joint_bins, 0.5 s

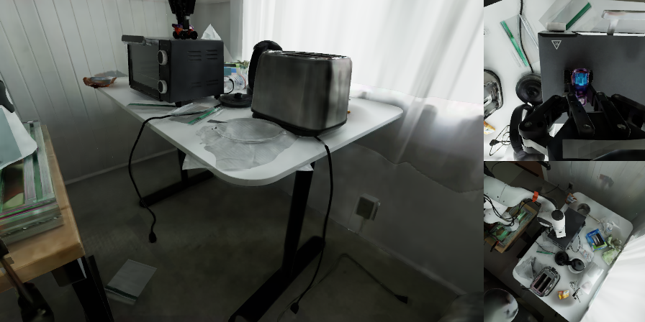R joints 3 2 16 -118 -1 122 15, 530 177 248, 0 0 -100, -8 100 0, 26. Camera 115 -648 236, 56 67 -49, 78 -63 2

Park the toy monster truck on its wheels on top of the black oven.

127 128 129 128 128 128 128 16
